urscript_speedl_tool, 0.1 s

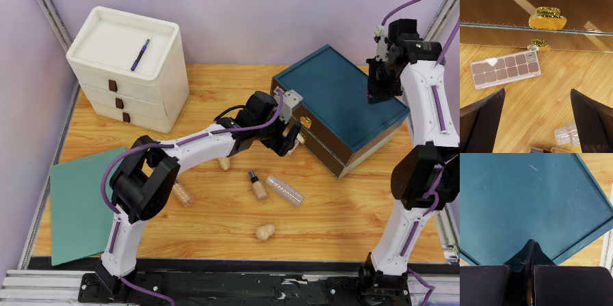R 371 740 602, 3 88 47, 100 0 -7, 0. L 146 840 550, 68 56 47, 62 -10 -78, 74. Camera 960, 0 86 51, 100 0 0

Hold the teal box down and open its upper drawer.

speedl(in_tool([0.000, 0.000, 0.000, 0.00, 0.00, 0.00]), a=5) # right
rq_move(255) # right
speedl(in_tool([-0.006, 0.009, 0.006, -0.02, -0.03, 0.04]), a=5) # left
rq_move(34) # left
